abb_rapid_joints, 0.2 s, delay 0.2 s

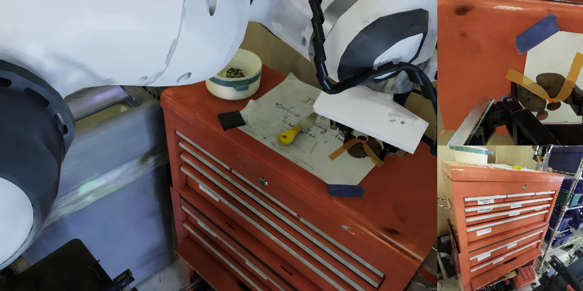R joints -2 30 -6 -82 6 120 -22, 736 -71 60, 15 2 -99, -22 98 -1, 55. Camera 241 -267 532, 47 54 -70, 75 -66 0
MoveAbsJ [-1.6,29.6,-5.8,-82.1,5.7,119.7,-21.7], vmax, fine, tool0;
g_MoveTo 55.2;

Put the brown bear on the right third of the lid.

MoveAbsJ [-4.7,38.0,-7.0,-69.5,7.1,114.5,-20.6], vmax, fine, tool0;
g_MoveTo 15.2;
